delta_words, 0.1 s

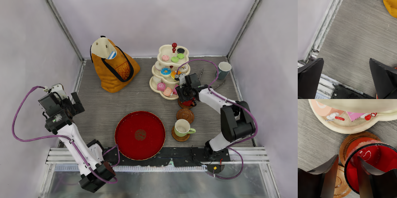R 173 886 520, -29 82 50, 86 0 50, 31. L -422 716 366, -32 65 69, 91 1 42, 86. Camera 963, -4 86 50, 100 4 0

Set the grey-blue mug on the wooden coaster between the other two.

R left 2 up 4 away 1 tipaway 0 open 1 L right 0
